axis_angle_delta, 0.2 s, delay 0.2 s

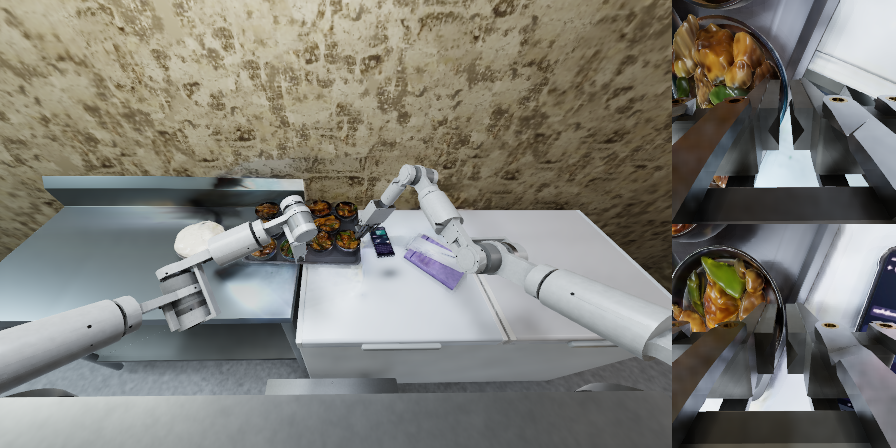R 725 -115 64, 12 32 -94, 35 -90 -26, 6. L 616 131 65, 23 10 -97, -90 -36 -25, 7. Base. Camera 110 -2 783, 68 -1 -73, -1 -100 1

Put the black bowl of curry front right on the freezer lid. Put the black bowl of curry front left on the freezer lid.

right position: -0.1 0.1 0.3; rotation: 0.26 0.83 0.49 0.1; gripper: 0.0
left position: -0.1 0.1 0.2; gripper: 0.0
